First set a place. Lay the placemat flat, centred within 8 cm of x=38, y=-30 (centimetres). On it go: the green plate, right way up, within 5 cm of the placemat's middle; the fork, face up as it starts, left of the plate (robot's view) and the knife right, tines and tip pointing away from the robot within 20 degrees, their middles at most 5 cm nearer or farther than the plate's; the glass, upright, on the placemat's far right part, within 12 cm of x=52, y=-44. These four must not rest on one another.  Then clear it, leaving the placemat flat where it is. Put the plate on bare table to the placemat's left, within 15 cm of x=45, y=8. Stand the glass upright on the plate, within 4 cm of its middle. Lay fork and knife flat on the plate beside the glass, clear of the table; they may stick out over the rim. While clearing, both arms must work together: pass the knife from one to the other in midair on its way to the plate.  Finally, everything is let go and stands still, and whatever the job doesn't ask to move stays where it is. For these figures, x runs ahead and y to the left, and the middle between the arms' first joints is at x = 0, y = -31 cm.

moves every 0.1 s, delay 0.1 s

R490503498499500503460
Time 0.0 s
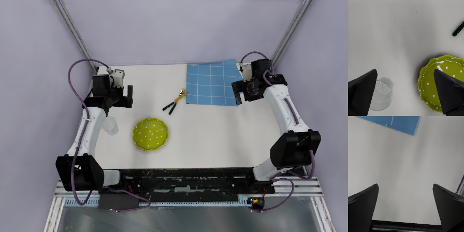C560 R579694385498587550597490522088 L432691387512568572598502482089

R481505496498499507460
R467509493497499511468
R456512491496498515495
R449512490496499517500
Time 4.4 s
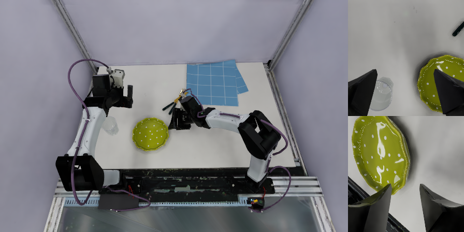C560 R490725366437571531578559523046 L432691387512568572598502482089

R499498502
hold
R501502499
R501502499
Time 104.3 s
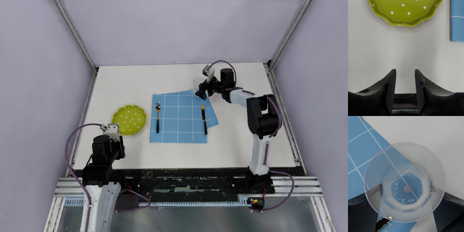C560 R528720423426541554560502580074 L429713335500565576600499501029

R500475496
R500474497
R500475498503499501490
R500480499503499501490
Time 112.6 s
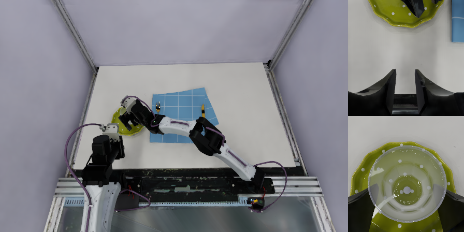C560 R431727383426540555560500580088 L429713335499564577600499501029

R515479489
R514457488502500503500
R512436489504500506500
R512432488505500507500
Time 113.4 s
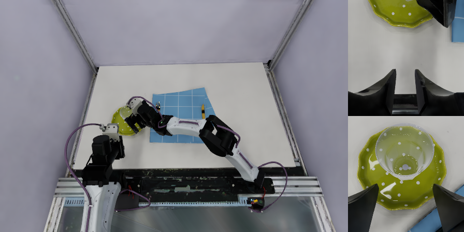C560 R443718375427544553559499581078 L429713335499564577600499501029

R536463484500511502460
R542472487499516502477
R544481490498520501482
R546487492498523501492
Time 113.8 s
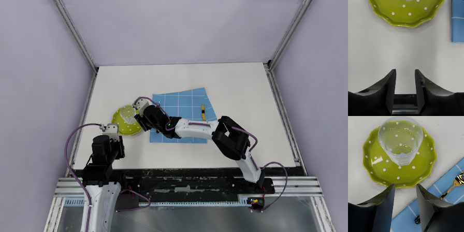C560 R454713370433546559566500575028 L429713335499564577600499501029

R547487494498524501500 L508501505
R549488494498524501500 L516502510
R550487494498524501500 L527503517
R550487494498524500500 L530504522500496500500
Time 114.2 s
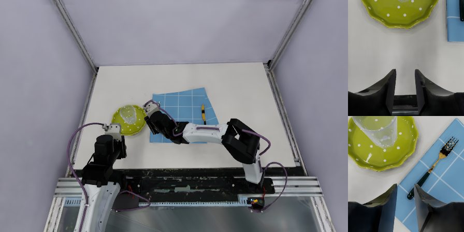C560 R468714367446549569579500561028 L435713336505565576600499494029

R551489493498524500500 L528503527501491500500
R551491493498524499500 L528500530503489499500
R554495492497523499500 L529498532505489498500
R554496492497523498500 L532495533506490497500
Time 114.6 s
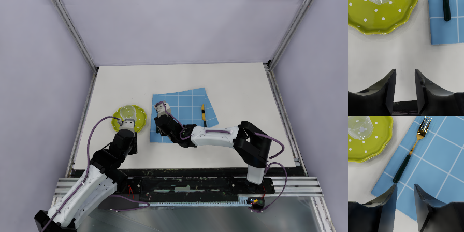C560 R481714364461552576589501545028 L444718342503569572600502494029

R555497491498523498500 L536491534507492497500
R555496491498523498500 L539487535508493496500
R556497490498523497500 L542483537509494495500
R556498490498523497500 L543482537510495494500
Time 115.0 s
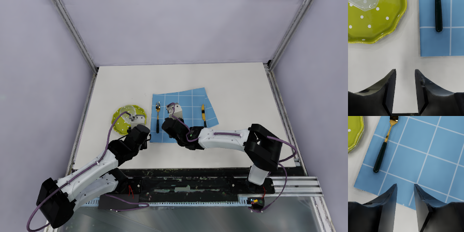C560 R495715361476556579596502528028 L454721349499571571600505498029

R557498490499521497500 L543485535509496495500
R558500490499520496500 L543486535508496495500
R559500491500517496500 L536493535507496495500
R559499492501515496500 L529500534507497496500
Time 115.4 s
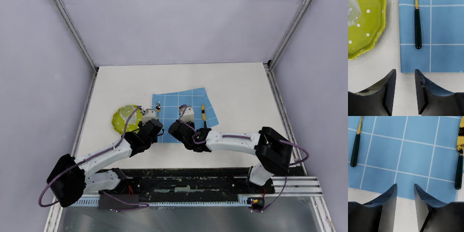C560 R508716357488559580599501514028 L465722357498569572600503499029

R559499492501512497500 L519505529506497496500
R559498494502510497500 L513506526506498497500
R555499496503508497500 L509499521506498497500
R549500497503506497500 L505495515505499498500
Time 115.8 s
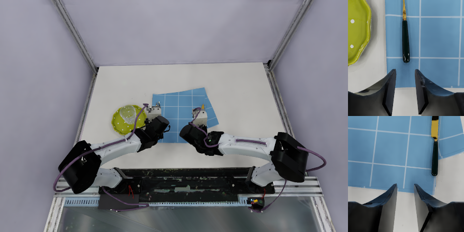C560 R523718354494560580600501507028 L470726363499568574600501501029

R539501499502504497500 L504494509504500499500
R528503504502503497500 L502496505
R518505508503501498500 L501497504
R511507509 L500498503
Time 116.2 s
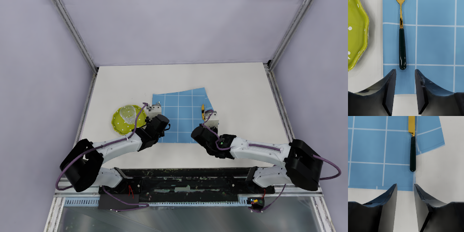C560 R533720353498560580600500503028 L471725365500565576600499501029

R508507508 L499498502
R504503509 L499499502
R502502509 L499499502
R502503509 L499498502
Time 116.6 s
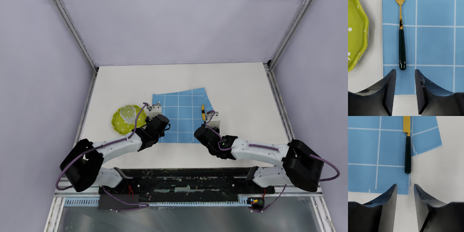C560 R534723355497559581600500503028 L471725365500565576600500500029

R502505509 L500498502
R502507508 L500497502
R503506506500501497500 L501497501
R503504504 L501498501
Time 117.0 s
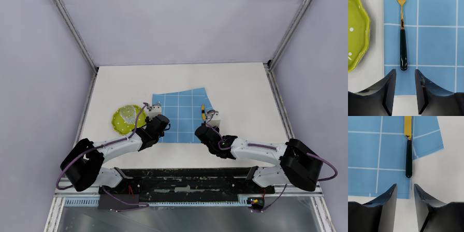C560 R534724357497559581600501503028 L470726365499565576600500501029

R503501503 L501498501
R503500503 L501498501
R503500503 L501498501
R503500503 L501498501
R503500503
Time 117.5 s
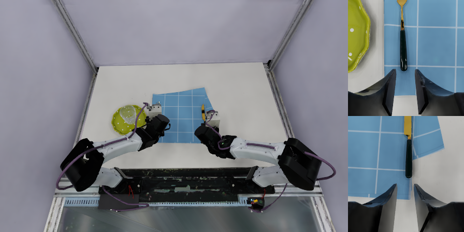C560 R534725357497559581600500503028 L470725365499565576600500501029

R502499503
R501498502
R501497502
R500497502
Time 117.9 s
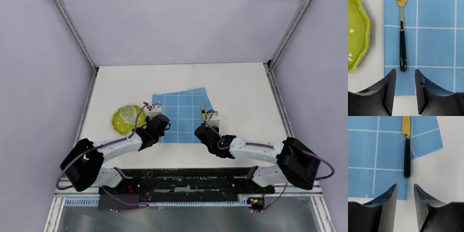C560 R535725357498559580600498503028 L470725366499565576600500501029

R500497502
R500497502
R500501506 L499506504
R501506510 L498512508499499500500
R501511514 L497519513
R500514516501501501500 L497524515
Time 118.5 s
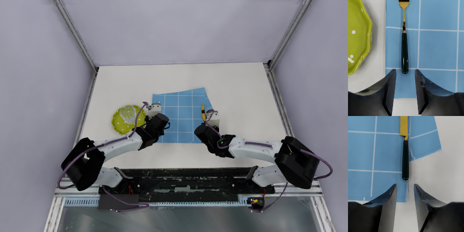C560 R536727359501559581600497501028 L469727368497565576600501503029

R498516514 L500524515500501499500
R497519512 L501523514
R497518510499498502500 L502522510
R497518508499498503500 L501521507
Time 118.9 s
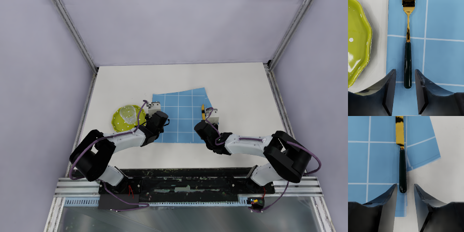C560 R536730365504557582600496498028 L468732374495565576600501505029

R497517504498497503500 L501520504
R496517502498497503500 L501520502
R496516501498496502500 L500518498
R497517500498496502500 L500515495
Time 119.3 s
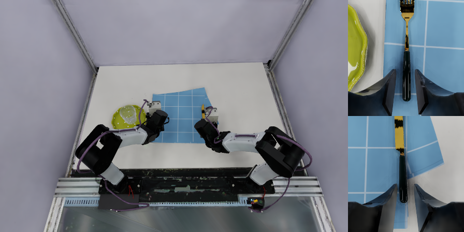C560 R536733368504557582600497498028 L469735377496564577600500505029

R498514498498496502500 L499512493
R498511496498497502500 L499511492
R497508494498497502500 L498512491497502500500
R497507494497497502500 L498512491497502500500
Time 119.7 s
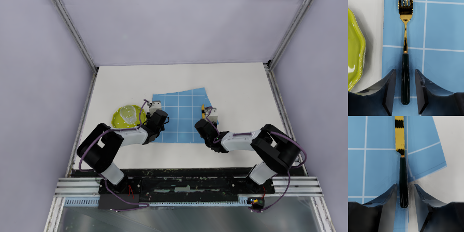C560 R536735369503557582600498498028 L469735377497563577600500504029

R498508493497497501500 L498511491497501500500
R498508493497497501500 L499507495
R499508493497497501500 L500503498
R499506495498498501500 L500502498
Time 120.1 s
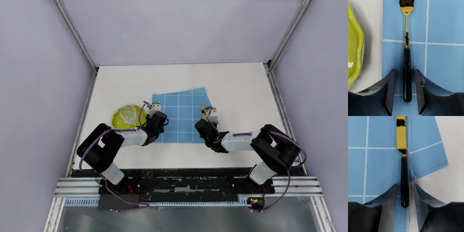C560 R536736368501558582600498500028 L468737376498564577600500503029

R499503497499499500472 L500503498499500500470
R499501499499499500472 L500502498499500500470
R500501499500500500482 L499502498499500501481
R501501499500500500487 L498502498499500501487
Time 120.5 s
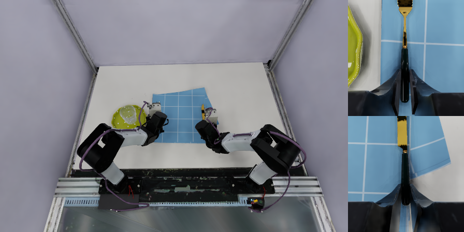C560 R536736368500558581600499501014 L469737376499564577600499503013

R500501499500500500487 L498502498499500501487
R501500499500500500487 L498502498499500501487
R499493501501500501490 L500495499501500499490
R498486502503500503490 L501488501503500498490
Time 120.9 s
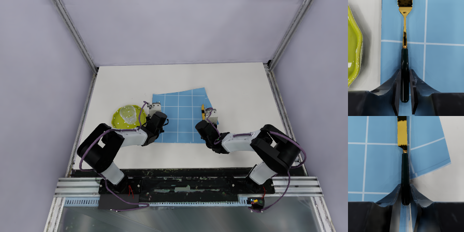C560 R536737368500558581600499501014 L469737376499564577600499503013

R498477502503500503490 L501479501503500498490
R498468502502500503490 L501470501502500498490
R499461501501500501490 L501462501501500499490
R499457502500501500490 L502455503501500499490
R498459503500501499490 L505454507
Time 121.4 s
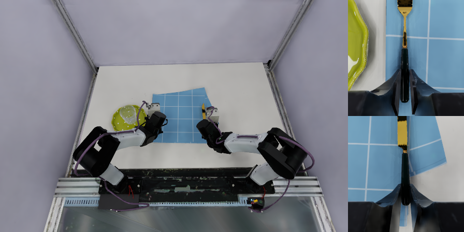C560 R536730367499559581600500501014 L467734373498567574600501502013

R500464502 L505456508502499499490
R502475501 L504467506
R502481501 L504474506503499499490
R499483503 L504478507504499498490
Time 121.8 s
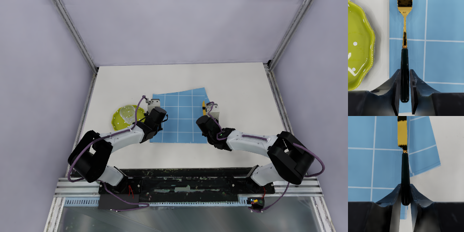C560 R537726366501561579600497502014 L467728373496569573600503502013

R497482505503501502490 L505477508505499497490
R495480507504501503490 L507475510507499496490
R495479508504501503490 L508475511507499496490
R495481507504501503490 L508476512507499496490
